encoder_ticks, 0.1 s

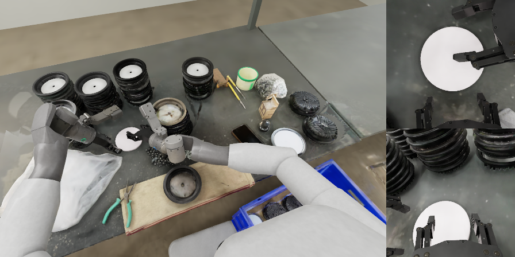R joints 61 2 -81 -64 89 8 -32, 606 186 48, 75 51 -42, 43 -86 -27, 60. L joints -76 42 69 -58 -8 43 -77, 569 283 39, 16 -28 -95, -87 -50 0, 72. Camera 129 86 714, 52 -17 -84, -31 -95 0
2747,2073,1126,1318,3056,2140,1687,60,1186,2527,2839,1389,1961,2534,1167,72

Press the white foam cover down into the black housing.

2741,2053,1117,1367,3049,2131,1715,60,1206,2518,2835,1399,1957,2525,1187,72
